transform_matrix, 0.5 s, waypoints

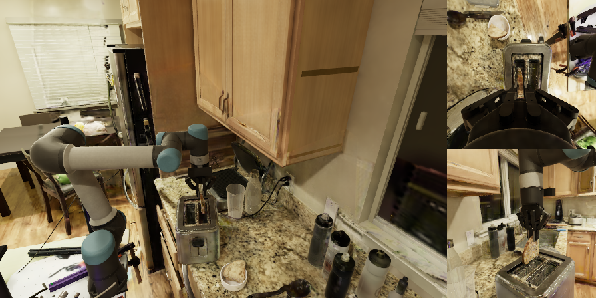R 423 2 297, 0 0 -100, -95 32 0, 13. Camera 127 -846 919, 39 82 -42, 90 -43 0
matrix: -0.322 -0.947 0.001 0.423 -0.947 0.322 0.000 0.002 0.000 -0.001 -1.000 0.297; gripper: 0.013

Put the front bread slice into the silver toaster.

matrix: -0.324 -0.946 -0.002 0.424 -0.946 0.324 -0.003 0.002 0.003 0.001 -1.000 0.257
